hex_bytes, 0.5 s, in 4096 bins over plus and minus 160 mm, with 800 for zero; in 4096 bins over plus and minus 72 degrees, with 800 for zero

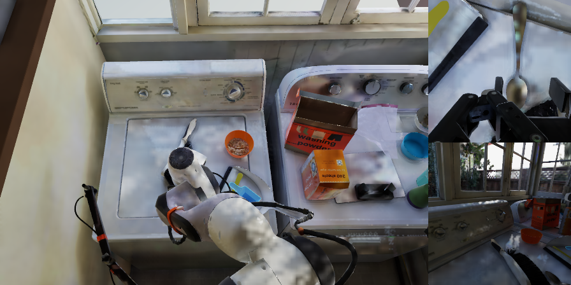R -89 1148 411, 0 100 8, -96 3 -29, 54. Camera 1239, 0 88 47, 100 0 0

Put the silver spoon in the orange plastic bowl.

81B80AA977F88057FCAB0
